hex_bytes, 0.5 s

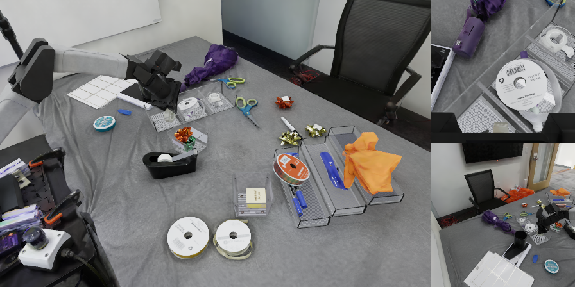R -200 579 833, 22 78 58, 93 1 -37, 35. Camera 624, -4 67 74, 100 6 0

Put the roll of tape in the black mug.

8028027FF800800800865
